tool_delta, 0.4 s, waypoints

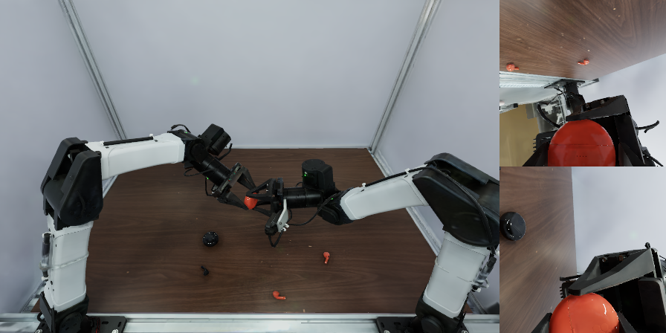R 5 495 447, -98 19 10, -19 -98 1, 49. L -4 490 451, 77 55 -31, 51 -25 82, 56. Camera 655, 0 64 77, 100 1 0

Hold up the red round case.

R499500500500500500492 L500499500501500499482
